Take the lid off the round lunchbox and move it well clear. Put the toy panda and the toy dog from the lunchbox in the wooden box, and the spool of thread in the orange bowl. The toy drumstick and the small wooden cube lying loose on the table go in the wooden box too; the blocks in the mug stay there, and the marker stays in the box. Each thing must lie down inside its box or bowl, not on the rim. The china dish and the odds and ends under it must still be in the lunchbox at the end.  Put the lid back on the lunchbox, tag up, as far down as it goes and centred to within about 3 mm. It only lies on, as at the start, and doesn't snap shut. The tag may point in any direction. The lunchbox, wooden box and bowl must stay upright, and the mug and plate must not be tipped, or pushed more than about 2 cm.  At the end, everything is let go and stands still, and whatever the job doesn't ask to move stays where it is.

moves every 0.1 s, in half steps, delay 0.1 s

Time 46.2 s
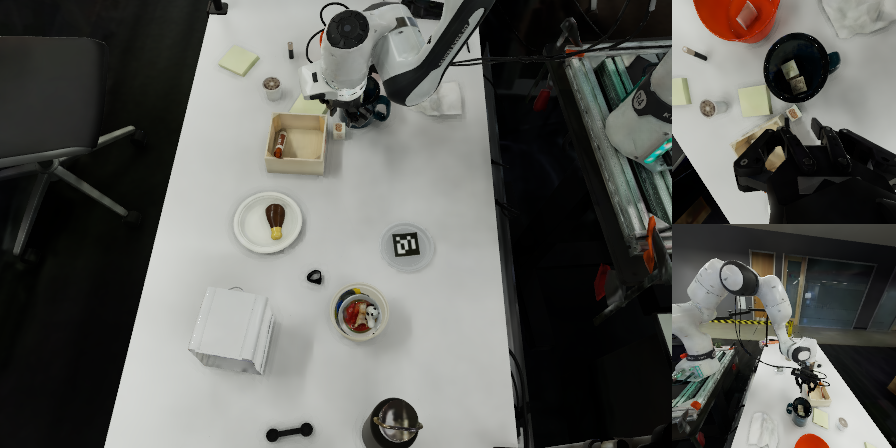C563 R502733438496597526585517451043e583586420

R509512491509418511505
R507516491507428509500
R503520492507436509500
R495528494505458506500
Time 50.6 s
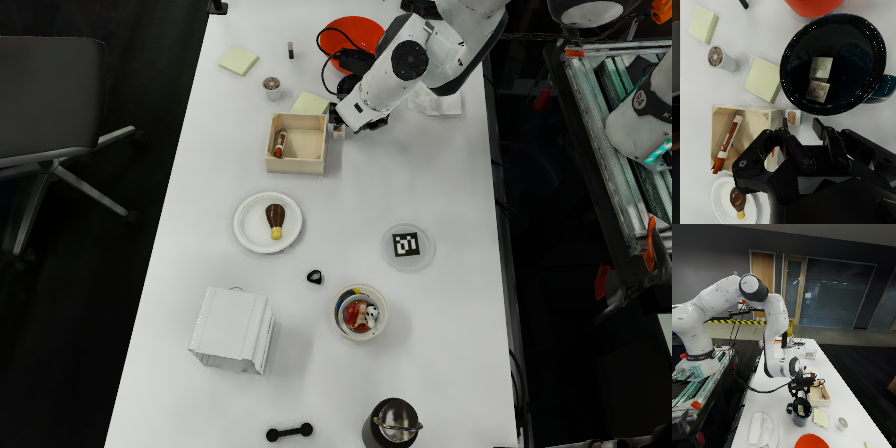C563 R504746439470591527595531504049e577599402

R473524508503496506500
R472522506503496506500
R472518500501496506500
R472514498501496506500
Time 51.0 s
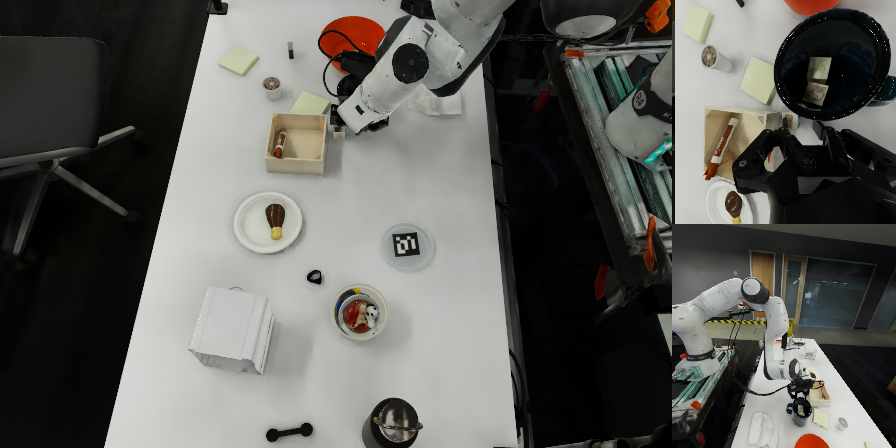C563 R504747441470591528595531503049e577601401

R474514498503496506500
R474514498503496506500
R474514498502496504500
R478514498
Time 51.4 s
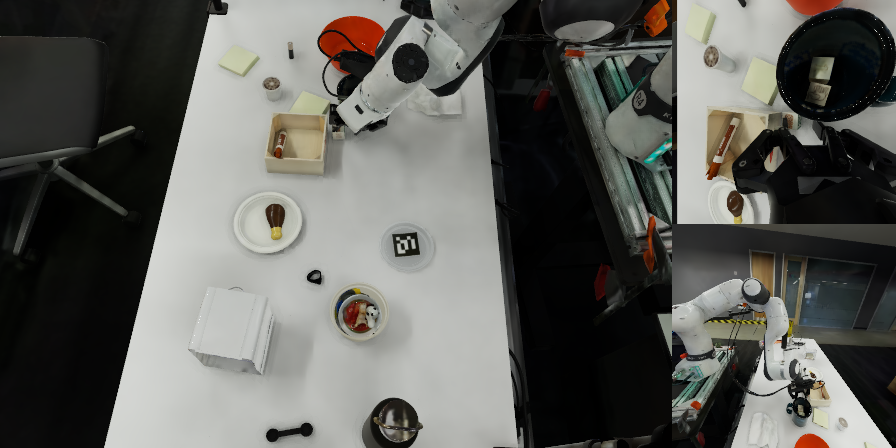C563 R503747441468591527595532504049e576602400

R486514499
R496512500
R504512502
R506510501
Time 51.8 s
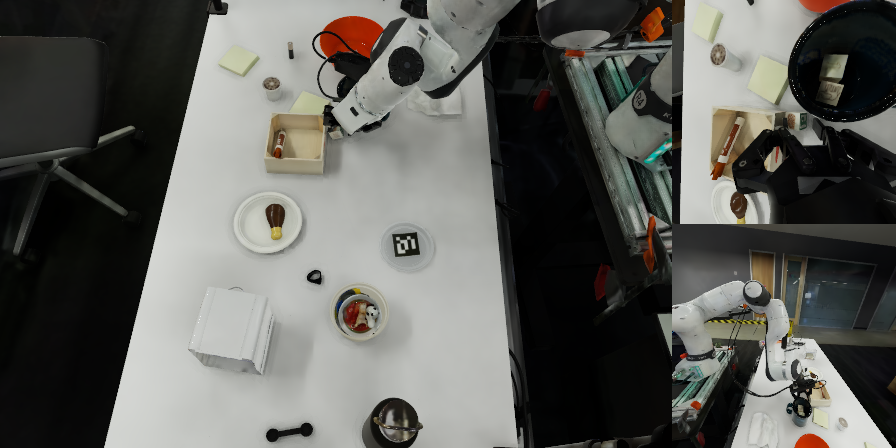C563 R499748441467590528594533505049e576604399

R510510501
R510508501
R512508501
R512508501
R512508501
R512502501
R512498501
R510492501
R510488501
R510488501
R510488501
R510488501
R510488501
R510488501
R510488501
R510488501
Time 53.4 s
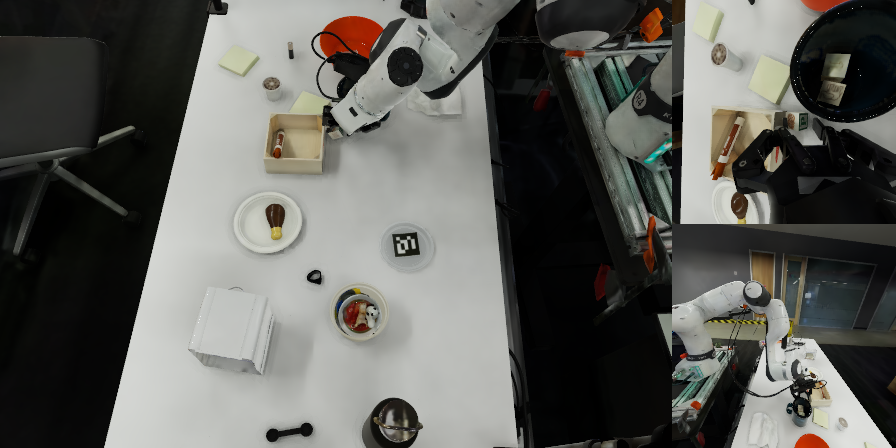C563 R499748440467590528594533505049e576604399

R506488501
R502490500
R498492500
R498496500
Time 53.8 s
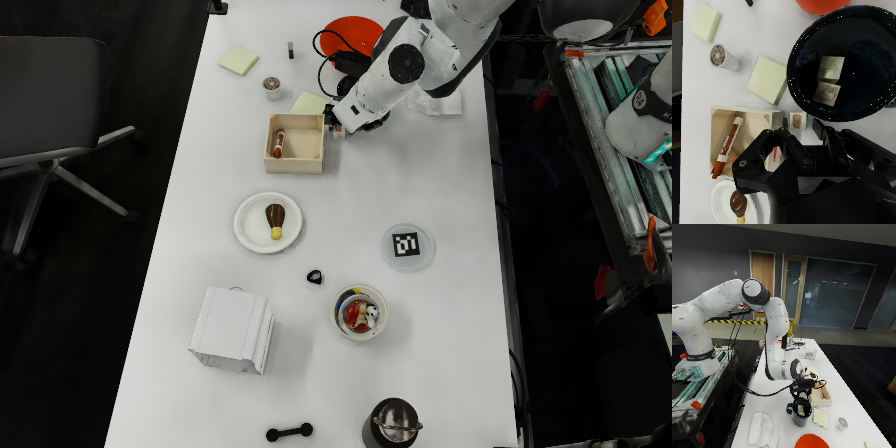C563 R500746441468590528594532505049e576602401

hold
hold
hold
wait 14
R496500500
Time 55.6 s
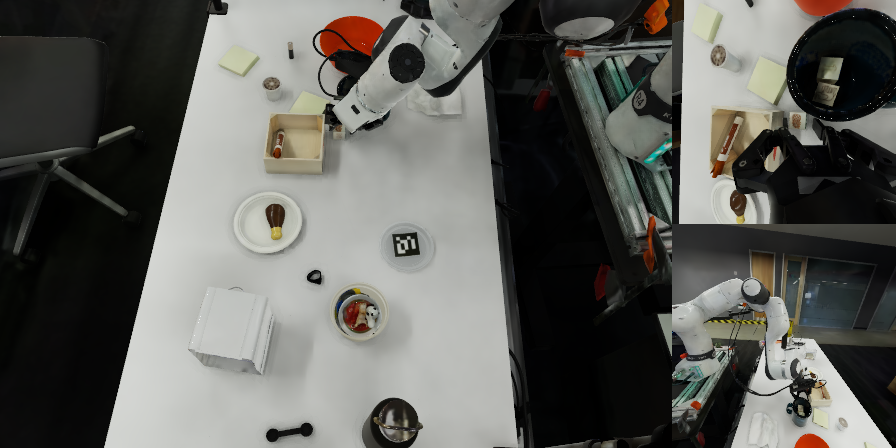C563 R501746441468591528595532505049e576602401

R496500500
R490500501
R486502501
R488506501
R490510501
R496516500
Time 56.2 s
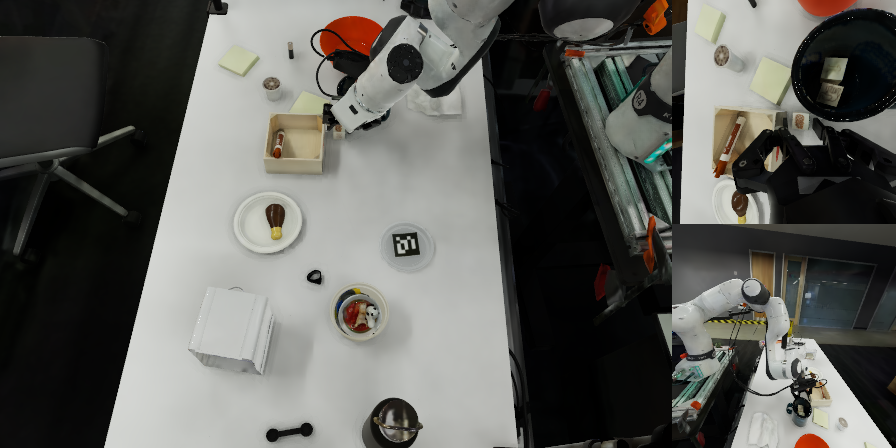C563 R499746441467590528594533506049e576602401

R498518500
R500520498
R498518498
R498514498
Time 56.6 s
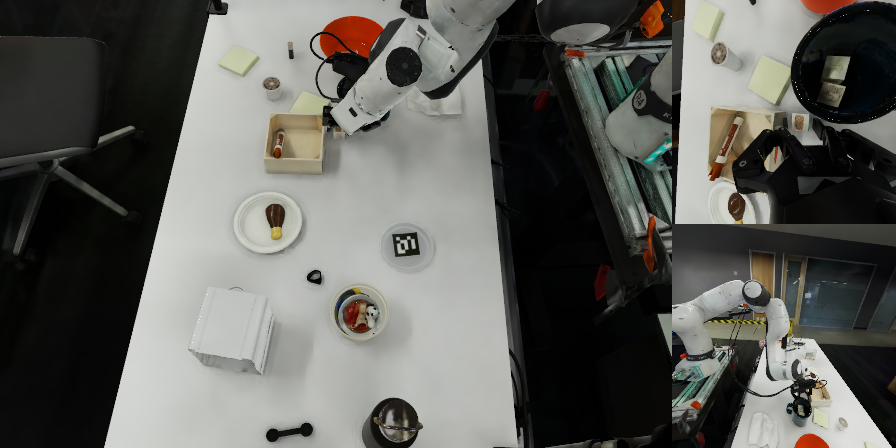C563 R499748441468590529595532507049e576604401

R496508498
R496506496
R496502496
R498502498
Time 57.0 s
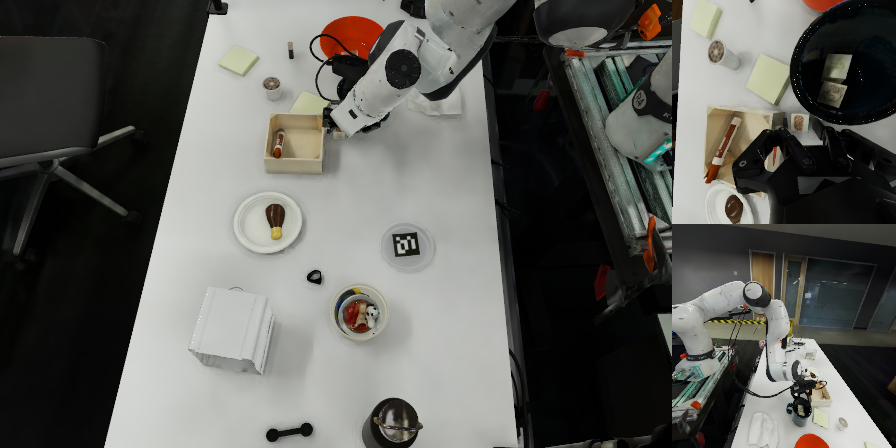C563 R499749441468590529595532507049e575605400

hold
hold
R500502498
R500502496
